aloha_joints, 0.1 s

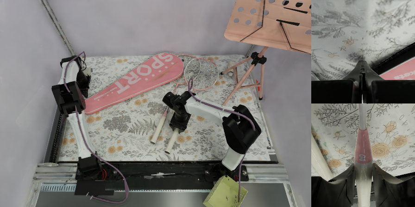R joints 43 99 69 -58 5 68, 201 -82 59, 9 -3 -100, -40 -91 -1, 26. L joints 16 143 127 -72 0 16, 440 442 16, 4 1 -100, -1 -100 -1, 0. Camera -175 -1 955, 51 3 -86, 1 -100 -3
[0.273, 2.503, 2.217, -1.250, 0.006, 0.282, 0.00, 0.756, 1.736, 1.208, -1.012, 0.084, 1.179, 0.29]

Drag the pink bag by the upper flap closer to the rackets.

[0.272, 2.461, 2.219, -1.263, -0.004, 0.271, 0.00, 0.756, 1.736, 1.208, -1.012, 0.084, 1.179, 0.00]
